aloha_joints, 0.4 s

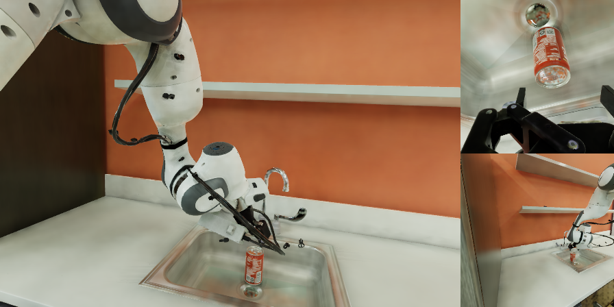R joints -22 33 6 -125 26 190 -26, 622 -234 150, 48 -17 -86, 35 94 1, 84. Camera -78 -356 519, 95 27 -15, 28 -96 5
[-0.392, 0.570, 0.108, -2.188, 0.446, 3.323, -0.449, 1.00]

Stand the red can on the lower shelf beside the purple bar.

[-0.361, 0.574, 0.095, -2.233, 0.486, 3.400, -0.416, 1.00]
